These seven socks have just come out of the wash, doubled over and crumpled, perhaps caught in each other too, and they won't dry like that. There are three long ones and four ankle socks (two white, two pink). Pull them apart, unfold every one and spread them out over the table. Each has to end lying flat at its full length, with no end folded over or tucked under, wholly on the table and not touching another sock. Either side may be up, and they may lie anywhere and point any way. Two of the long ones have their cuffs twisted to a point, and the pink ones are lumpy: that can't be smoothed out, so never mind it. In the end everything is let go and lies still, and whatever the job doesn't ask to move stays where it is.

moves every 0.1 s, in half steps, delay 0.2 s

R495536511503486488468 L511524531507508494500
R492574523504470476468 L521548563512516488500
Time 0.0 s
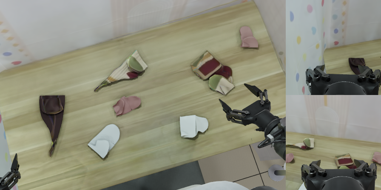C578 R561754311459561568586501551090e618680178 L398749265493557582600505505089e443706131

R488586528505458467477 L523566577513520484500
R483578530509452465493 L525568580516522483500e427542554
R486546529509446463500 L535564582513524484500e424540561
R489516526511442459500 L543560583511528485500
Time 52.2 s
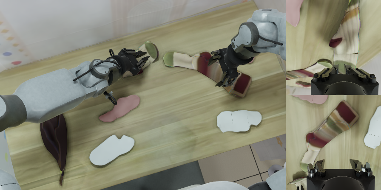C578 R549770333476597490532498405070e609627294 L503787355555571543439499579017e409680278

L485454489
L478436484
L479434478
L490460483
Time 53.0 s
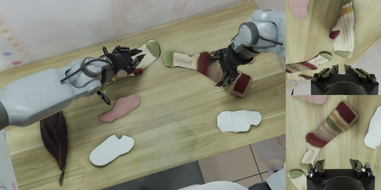C578 R549770333476597490532498405070e609627294 L499776352555571544438499579017e401674274

L476492479493500506540
L451484462489500511540
L419468441487500514540
L402462419484502517528
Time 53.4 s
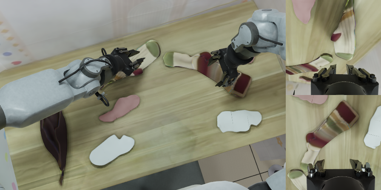C578 R549770333476597490532498405070e609627294 L497776350554573542438500579028e400673273

L394458411483502519516
L396458412482502521507e437440428
L405462418483500519500e447448430
L415460429486500518500
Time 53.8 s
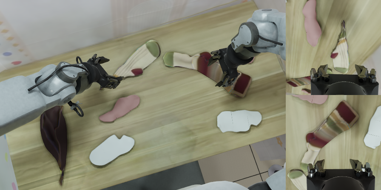C578 R549770333476597490532498405070e609627294 L474768334542585532438501579074e387658262

L440472446487502516500
L461482468490502513500
L483494484493500506500
L495498496e506484502
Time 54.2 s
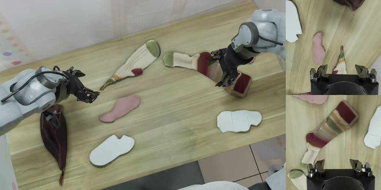C578 R549770333476597490532498405070e609627294 L460762323531592523438501579075e380649251

Le505488504
hold
hold
hold
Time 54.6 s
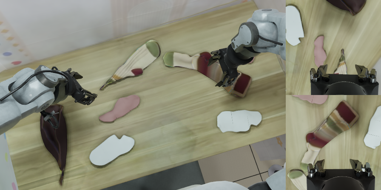C578 R549770333476597490532498405070e609627294 L458762321529594520439502579075e381645251

hold
hold
hold
hold
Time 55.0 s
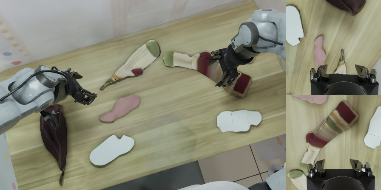C578 R549770333476597490532498405070e609627294 L458762321529594520438502579075e381645251

hold
hold
hold
hold
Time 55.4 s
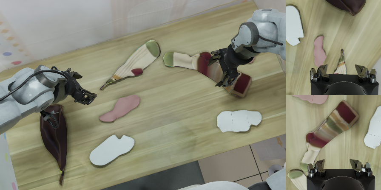C578 R549770333476597490532498405070e609627294 L458762321529594520438502579075e381645251

hold
hold
hold
hold
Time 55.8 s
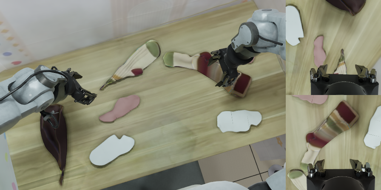C578 R549770333476597490532498405070e609627294 L458762321529594520438502579075e381645251

done
